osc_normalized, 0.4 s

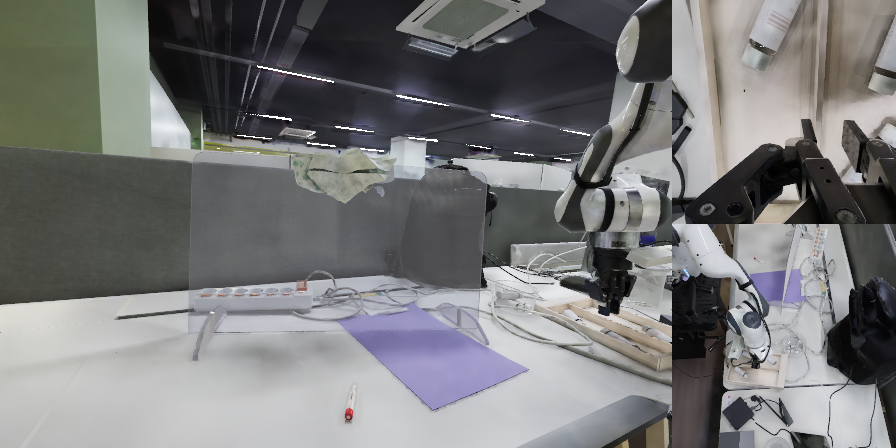R 396 -607 65, -4 -12 -99, 19 97 -13, 28. Camera 53 327 330, 91 -40 -12, -39 -92 5

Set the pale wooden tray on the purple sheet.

[-0.007, -0.021, -0.140, 0.000, 0.000, 0.000, 0.37]
